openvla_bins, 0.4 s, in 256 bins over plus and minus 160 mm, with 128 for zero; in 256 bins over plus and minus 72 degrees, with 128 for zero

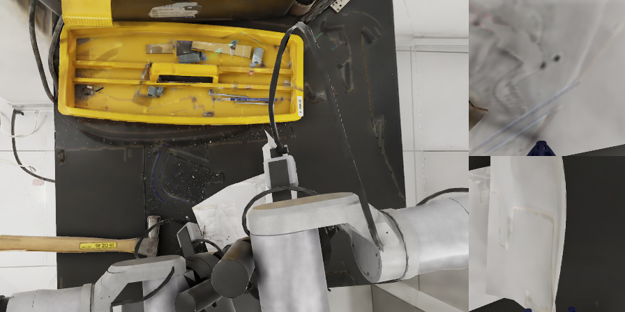R 104 103 652, 16 -6 99, 97 -18 -17, 22. L 18 222 829, 40 1 92, 68 -67 -29, 0. Camera 847, 11 -6 -99

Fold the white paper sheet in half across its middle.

78 133 139 127 105 129 160 124 127 119 128 128 128 0
